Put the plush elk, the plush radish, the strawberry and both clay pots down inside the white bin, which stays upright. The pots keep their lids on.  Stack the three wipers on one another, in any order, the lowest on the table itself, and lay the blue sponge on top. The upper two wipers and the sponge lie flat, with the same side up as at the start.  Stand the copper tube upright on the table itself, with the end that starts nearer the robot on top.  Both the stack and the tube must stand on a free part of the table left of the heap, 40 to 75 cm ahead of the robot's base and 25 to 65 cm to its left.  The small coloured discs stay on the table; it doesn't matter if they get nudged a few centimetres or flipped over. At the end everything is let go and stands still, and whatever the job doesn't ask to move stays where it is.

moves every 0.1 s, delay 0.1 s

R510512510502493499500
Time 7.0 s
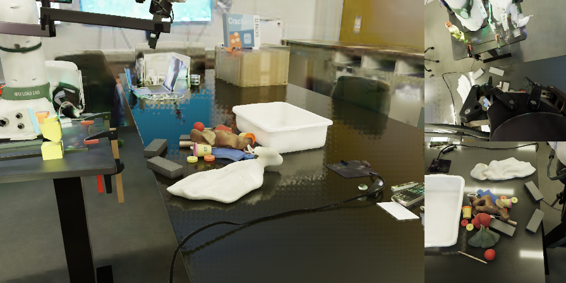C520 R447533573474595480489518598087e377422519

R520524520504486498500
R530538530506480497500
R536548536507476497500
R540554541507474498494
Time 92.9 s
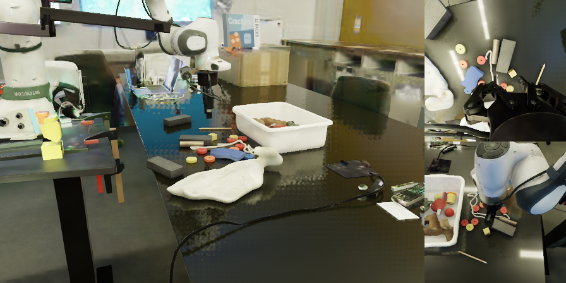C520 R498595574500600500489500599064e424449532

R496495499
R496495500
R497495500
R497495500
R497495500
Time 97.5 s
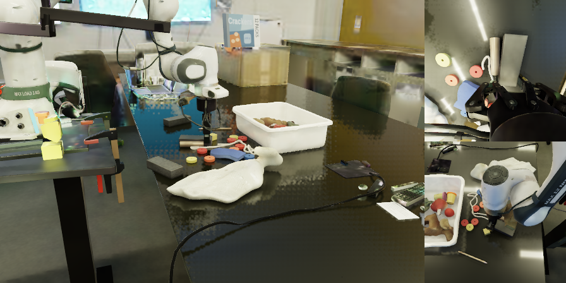C520 R497618572500600500502500600055e433464537

R502502502
R502501502
R501500501
hold
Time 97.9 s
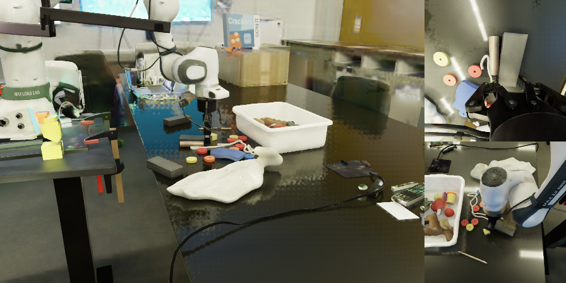C520 R497619573500600500501500600055e433465538

hold
hold
R499499499500500500460
R499499499500500500460
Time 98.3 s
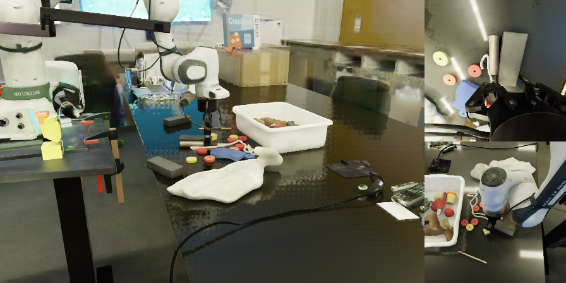C520 R497619573500600500501500600055e433465538

R499499499500500500460
R499499499500500500460
R499499499500500500460
R499499499500500500460
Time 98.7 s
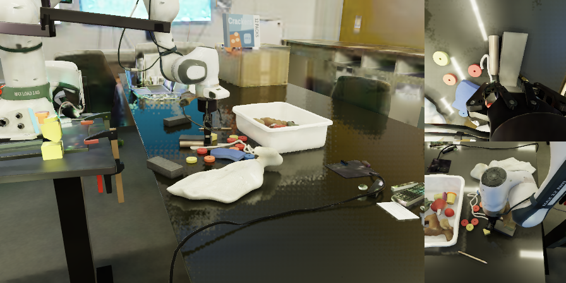C520 R497619573500600500501500600050e433465538

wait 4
R495481498500499502490
R491463496499498503490
R491440502499496503490
R490422509500495502490
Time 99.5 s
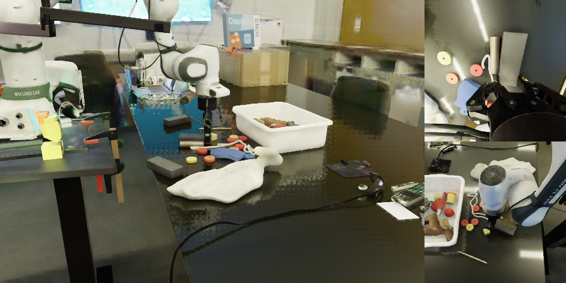C520 R497616573499600499500501600050e431463538

R484431534500489501490
R477447555500484501490
R471472572499480500490
R470492580498477500490
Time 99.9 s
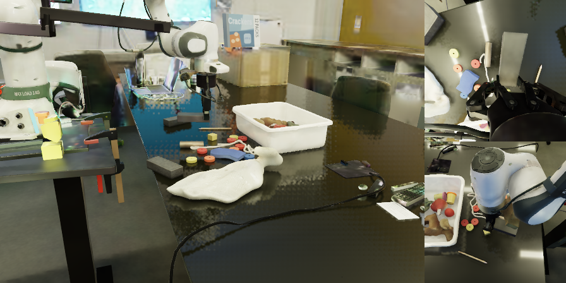C520 R494597583498600499490501599050e424452537

R473502583498477500490
R477505582499477500490
R482504582500478499490
R484503581500478499490
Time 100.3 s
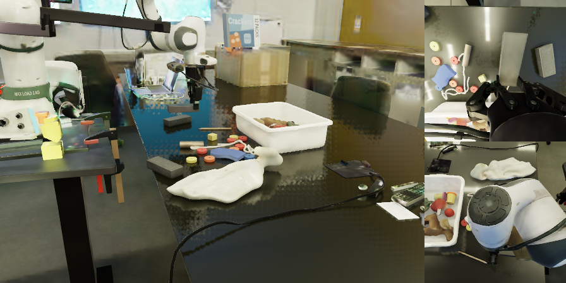C520 R483594608497600498467501594050e420453546

R484501582500478499490
R483500584500478499490
R485510583500479498490
R487520582501480498490
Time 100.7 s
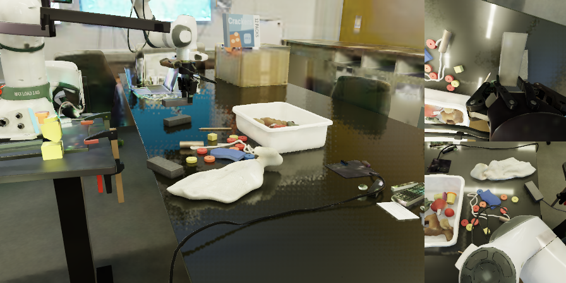C520 R474593632498600497447501585050e418460555

R496539562502486497490
R505554544503492496490
R513554524503498497490
R518546515504501496490
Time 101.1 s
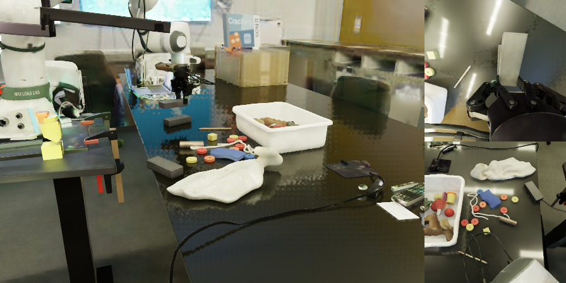C520 R468601649499600498435501576050e417471564

R518531511504502496490
R515519511503502496490
R509507507502501498490
R504501502500501499490
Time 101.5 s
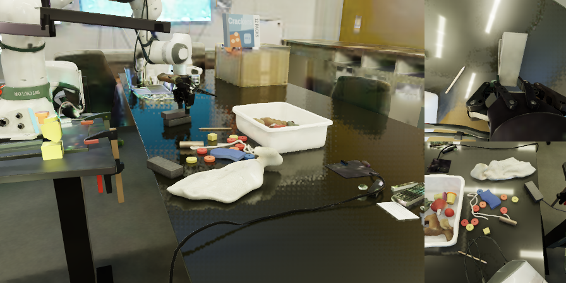C520 R470611650499600500436500577050e419479566

R504500502
R504500502
R504500502
R504500502
R504500502
R504500502
R503500501
R502501501
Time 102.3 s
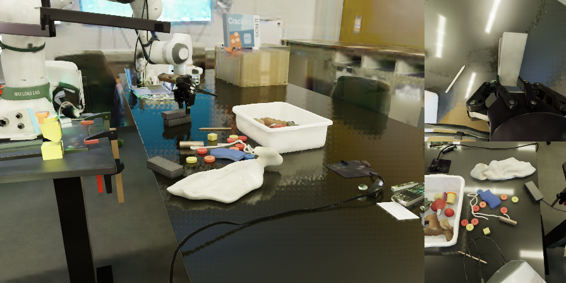C520 R471611650500600500436500577050e419479566

R501502501
R500502501
hold
hold
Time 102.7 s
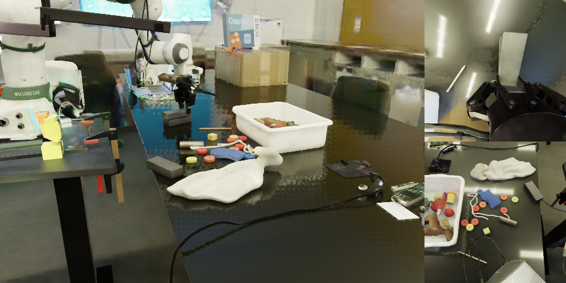C520 R471611650501600499436501577050e420479566

hold
hold
hold
hold
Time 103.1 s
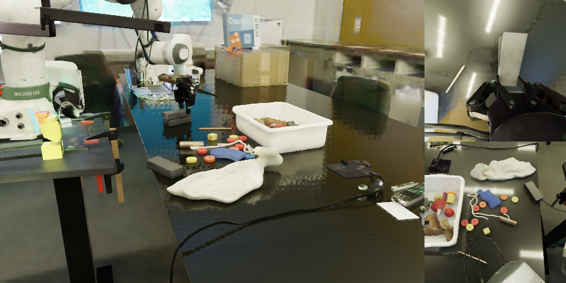C520 R471611650500600499437501577050e420480566

hold
R500500499500500501519
R500500499500500500519
R500500500500500500519
R500500500500500500513
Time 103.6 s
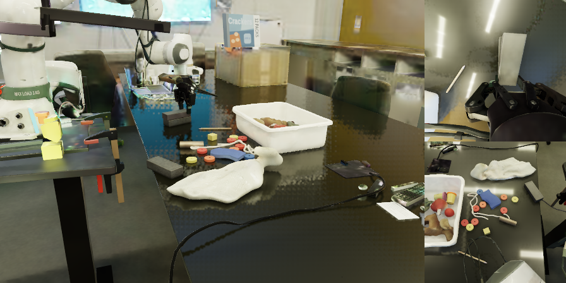C520 R471611650500600500437500578061e420480566

hold
hold
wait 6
R497482496499500502500
R494464492499501503500
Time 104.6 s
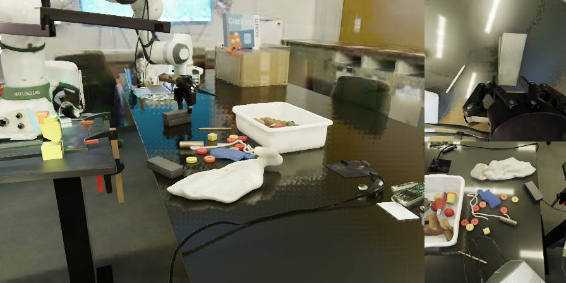C520 R471611650500600500437500578069e420479566

R494443483499505503500
R494428473501509501500
R493440447502517500500
R490458424502523499500
